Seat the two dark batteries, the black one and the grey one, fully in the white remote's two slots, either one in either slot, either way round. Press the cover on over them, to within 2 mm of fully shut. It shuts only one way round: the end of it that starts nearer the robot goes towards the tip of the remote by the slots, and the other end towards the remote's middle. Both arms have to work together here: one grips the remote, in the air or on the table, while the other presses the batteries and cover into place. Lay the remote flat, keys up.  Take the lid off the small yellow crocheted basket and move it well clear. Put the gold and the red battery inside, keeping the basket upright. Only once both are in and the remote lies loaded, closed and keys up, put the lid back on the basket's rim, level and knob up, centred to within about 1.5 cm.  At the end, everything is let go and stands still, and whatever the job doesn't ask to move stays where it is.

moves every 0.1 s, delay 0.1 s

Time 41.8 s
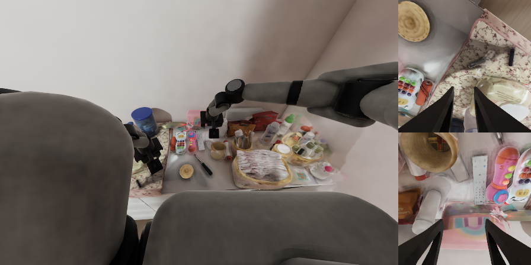C546 R513611364498596528400500494054e582532301 L448619318500600505418503443025e411518253

R470542510499494501500 L452525465496493500500
R483542508499497501500 L465532472497496500500
R490541508 L474537482
R493530504 L486531489
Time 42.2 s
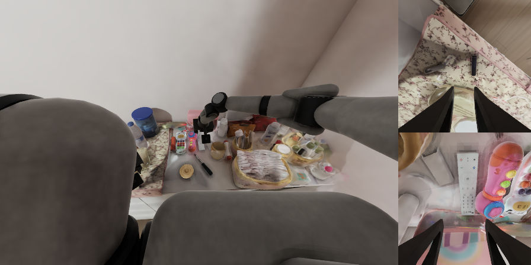C546 R506625370497596529401500489054e571542306 L432629308501600501423501436025e412516249

R493520501 L495523495
R492508498 L499510500
R492503497 L498503501
R495501496 L499498502
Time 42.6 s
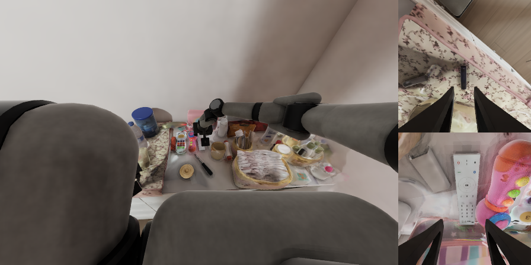C546 R505634372496596528401500488054e566547307 L428639304501600500423501436025e411520252

R496502497 L499498502
R496502497 L499498502
R496502496 L499498502
R496500497 L499498501
R498499498 L499498501
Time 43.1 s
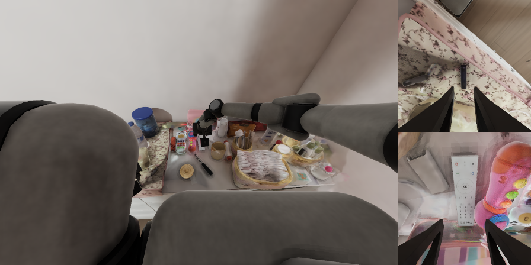C546 R504634372496596528401499488054e566548307 L428639305501600500424501435025e411521252

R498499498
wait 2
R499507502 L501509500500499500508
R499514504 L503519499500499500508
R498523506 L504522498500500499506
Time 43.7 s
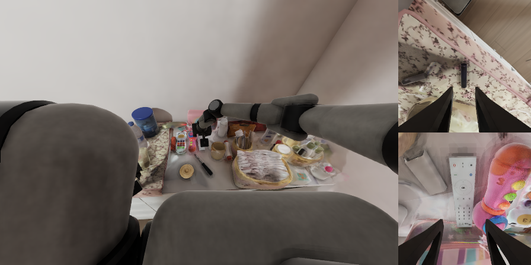C546 R504636372496596528401499487054e565549307 L428640305500600501424501435030e411521252

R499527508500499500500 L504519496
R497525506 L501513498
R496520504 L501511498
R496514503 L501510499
